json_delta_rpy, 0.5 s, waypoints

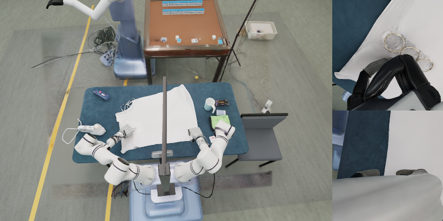R 278 -213 56, -6 43 -90, 99 15 1, 33, tips -16 94 121, -31 122 144, -28 70 86, -43 79 73, -62 80 69. L 352 286 4, -22 -4 -98, 74 -65 -14, 0, tips 13 99 105, 41 101 135, 33 78 77, 44 84 63, 57 82 49. Camera -166 0 1375, 47 -3 -88, -7 -100 -1

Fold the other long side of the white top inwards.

{"right": {"position": {"x": -2.8, "y": -19.8, "z": -17.1}, "rotation": {"roll": 1.1, "pitch": -1.1, "yaw": -3.3}, "grip": 0.38, "thumb": {"thumb_x": 0.2, "thumb_y": 0.5, "thumb_z": -0.8}, "index": {"index_x": 0.0, "index_y": -0.1, "index_z": 0.0}}, "left": {"position": {"x": 0.2, "y": 0.0, "z": -0.2}, "rotation": {"roll": -0.3, "pitch": 0.2, "yaw": -0.4}, "thumb": {"thumb_x": 0.1, "thumb_y": 0.0, "thumb_z": 0.2}, "index": {"index_x": -0.1, "index_y": -0.3, "index_z": -0.2}}}
